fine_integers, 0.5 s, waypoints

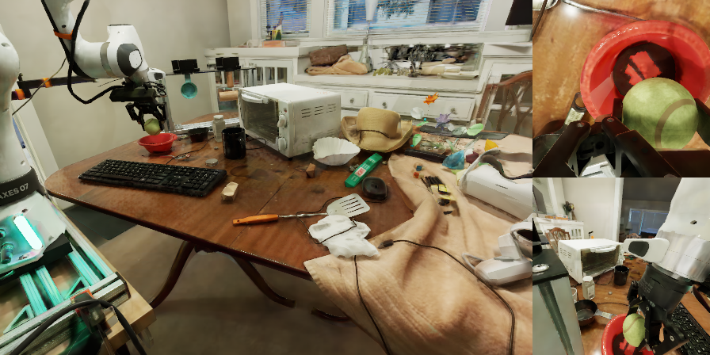R 463 339 95, 15 14 -98, -65 76 1, 65. Camera 2 -665 378, 65 61 -45, 67 -74 -4
46258,33948,9477,-10176,27665,1164,6454

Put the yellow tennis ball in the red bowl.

46984,34055,9613,-9920,27672,843,2443
